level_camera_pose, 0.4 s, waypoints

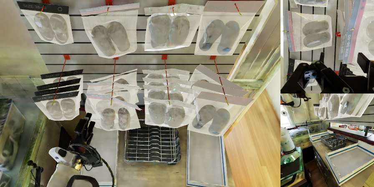R -206 783 443, 26 0 97, 2 100 0, 64. Camera 1504, 0 80 59, 100 0 0
R449696361526500597502600500064

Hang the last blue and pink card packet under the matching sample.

done
